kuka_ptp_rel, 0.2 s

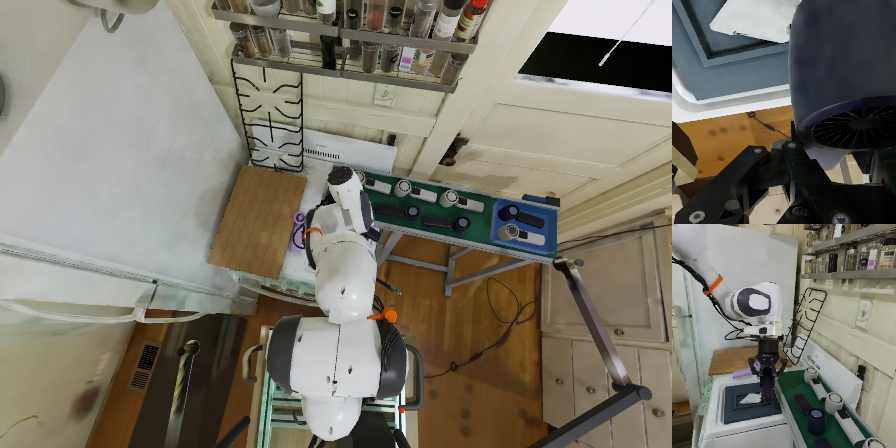R joints 2 0 -5 -140 -22 130 125, 445 -82 141, -13 -28 -95, 92 -39 -1, 39. Camera 132 -7 1152, 31 3 -95, 6 -100 -1

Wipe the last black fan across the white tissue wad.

PTP_REL {A1 -0.05, A2 -0.18, A3 -2.87, A4 0.95, A5 10.09, A6 2.52, A7 -11.44}
GRIP(0.0)
